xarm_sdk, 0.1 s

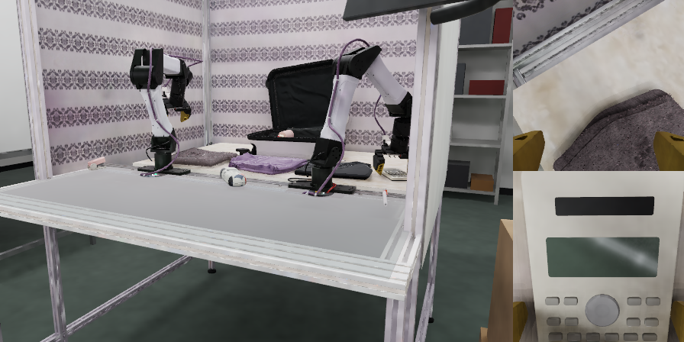R 291 -475 13, 23 13 -97, 46 -89 -1, 93. L 218 420 172, 29 44 -85, 85 -53 2, 70. Camera -1213 -687 312, 88 44 -20, 45 -89 0
right.set_servo_cartesian([291.5, -474.6, 13.4, -179.6, -15.0, 27.3])
right.set_gripper_position(847)
left.set_servo_cartesian([217.8, 420.2, 172.1, 178.8, -31.7, 58.4])
left.set_gripper_position(642)

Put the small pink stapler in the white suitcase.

right.set_servo_cartesian([291.2, -474.6, 13.4, -179.6, -15.0, 27.2])
right.set_gripper_position(846)
left.set_servo_cartesian([196.9, 423.3, 166.2, 181.3, -31.7, 59.0])
left.set_gripper_position(637)
